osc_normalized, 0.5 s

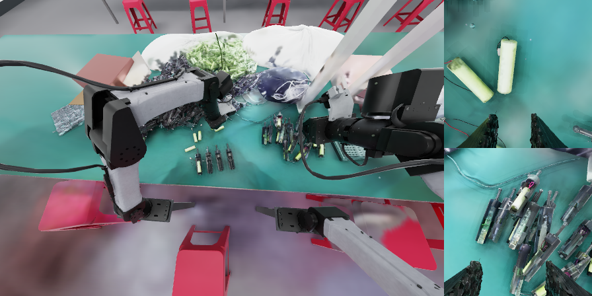R 284 -268 216, 61 14 -78, 23 -97 1, 46. L 370 52 72, 9 -5 -100, -80 -60 -4, 25. Camera 48 -14 563, 39 5 -92, 6 -100 -3

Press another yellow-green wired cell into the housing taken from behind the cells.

[0.000, 0.000, 0.000, 0.000, 0.000, 0.000, 0.03, 0.055, -0.017, -0.042, 0.014, 0.017, -0.099, 0.46]
